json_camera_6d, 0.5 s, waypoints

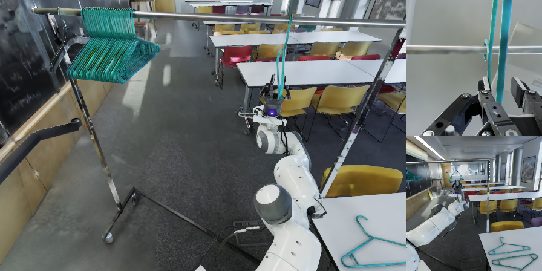R 306 -236 893, 0 -82 -57, 97 15 -20, 33. Camera 994, -1 -80 -60
{"arm": {"position": [0.306, -0.236, 0.893], "rotation": [-0.246, 0.555, -0.795, 0.969, 0.145, -0.199], "gripper": 0.033}}

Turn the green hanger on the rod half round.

{"arm": {"position": [0.305, -0.234, 0.894], "rotation": [-0.240, 0.557, -0.795, 0.971, 0.136, -0.198], "gripper": 0.029}}
